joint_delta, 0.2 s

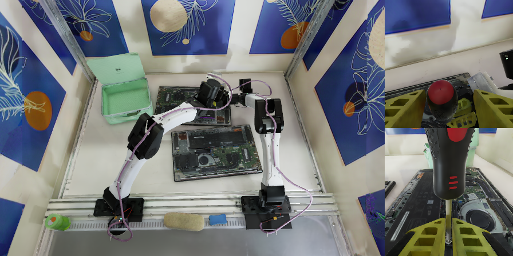R joints 3 149 105 -5 -79 -48, 526 -113 58, 7 99 -14, 100 -7 -1, 5. L joints -45 135 111 0 -24 -9, 522 -114 175, 88 -29 -38, -32 -95 -3, 51. Camera -164 -9 951, 50 0 -86, -2 -100 -1

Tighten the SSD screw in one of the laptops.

R500500500500500500497 L503498494504504500499
